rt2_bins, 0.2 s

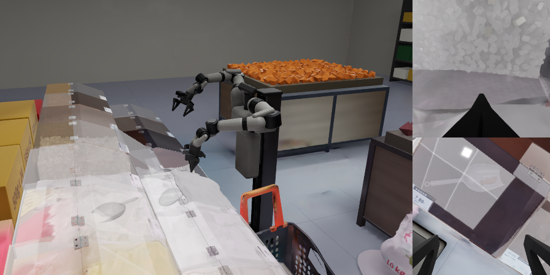R 378 -263 157, 61 20 -77, 53 -82 21, 90. L 471 269 11, 17 -1 -98, -98 1 -17, 0. Base. Camera 963 1829 778, -32 -88 -34, -94 34 0

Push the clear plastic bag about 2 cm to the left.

0 128 128 128 128 128 128 2 128 136 126 128 129 128 255 128 128 128
